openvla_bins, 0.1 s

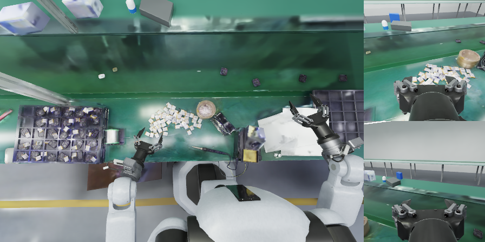R 479 -92 693, -32 -88 35, 94 -33 3, 90. L -134 47 815, 29 -70 65, 95 30 -9, 90. Camera 931, 0 -11 -99

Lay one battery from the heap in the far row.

128 128 128 128 128 128 255 135 122 128 125 131 133 255
